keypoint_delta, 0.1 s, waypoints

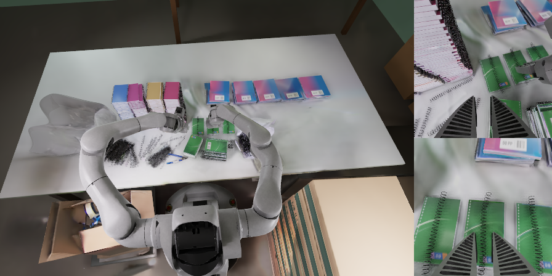R 26 1282 792, -5 93 37, 99 0 11, 28. L -147 1158 705, 11 89 45, 97 0 -23, 27. Camera 1310, -1 88 48, 100 1 0

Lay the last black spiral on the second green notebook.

R500480499495500501504500503 L500500500505500499496500501
